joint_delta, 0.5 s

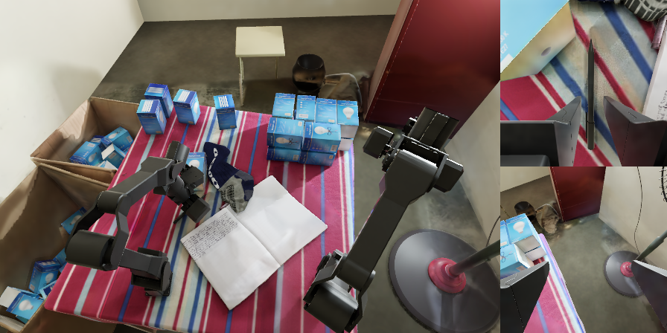R joints -35 56 70 -55 1 1, 225 -393 293, 62 -45 -64, -59 -81 -1, 86. L joints -11 79 43 -45 5 31, 231 174 33, 13 -11 -99, -67 -74 -1, 23. Camera -195 -42 857, 57 3 -82, 1 -100 -3

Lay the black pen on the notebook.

L501508484523500499501
